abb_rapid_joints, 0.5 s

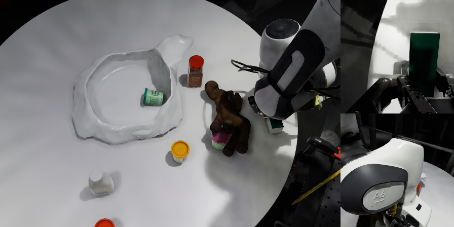R joints 2 27 -19 -148 11 166 27, 347 -156 24, -18 -5 -98, 79 59 -17, 36. Camera 349 443 929, 25 -43 -87, -87 -49 0
MoveAbsJ [1.5,27.2,-18.7,-148.1,10.7,166.0,27.3], vmax, fine, tool0;
g_MoveTo 36.1;

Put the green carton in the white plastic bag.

MoveAbsJ [11.4,14.3,-27.3,-143.2,-0.4,148.8,30.1], vmax, fine, tool0;
g_MoveTo 0.0;
